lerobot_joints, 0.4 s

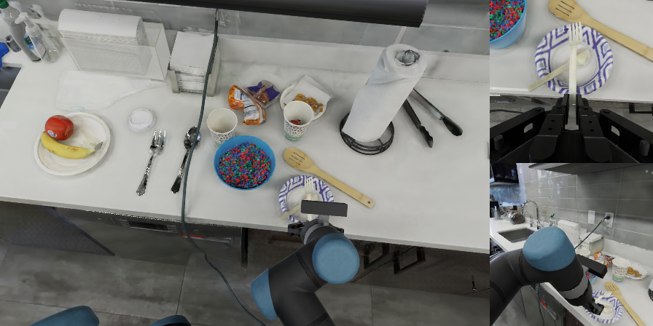R joints -240 -96 138 -150 -67 -51, 404 -240 108, 47 -4 -88, -9 -100 0, 9. Camera 142 -74 950, 46 0 -89, 0 -100 0
{"j1.pos": -240.0, "j2.pos": -95.7, "j3.pos": 138.3, "j4.pos": -150.0, "j5.pos": -67.2, "j6.pos": -51.5, "grip.pos": 10}

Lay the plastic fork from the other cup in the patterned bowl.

{"j1.pos": -240.0, "j2.pos": -90.6, "j3.pos": 140.7, "j4.pos": -157.3, "j5.pos": -67.2, "j6.pos": -51.5, "grip.pos": 0}
